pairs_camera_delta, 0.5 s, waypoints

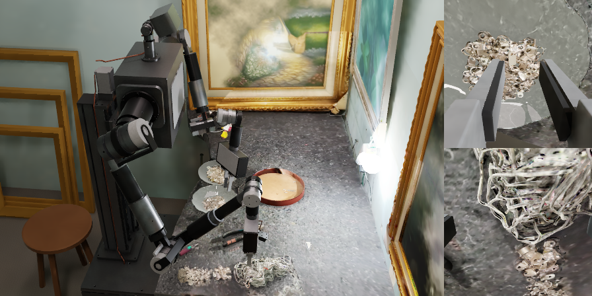R 94 349 1621, -1 83 56, -10 56 -82, 82. L 21 153 1921, -14 91 39, 51 40 -76, 21. Camera 1287, 0 -83 -56

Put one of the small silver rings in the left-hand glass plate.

R: position x=+0 y=+0 z=+0 | L: position x=+175 y=-11 z=+55 rotation rx=+7.1 ry=+2.9 rz=-6.3 grip=+1
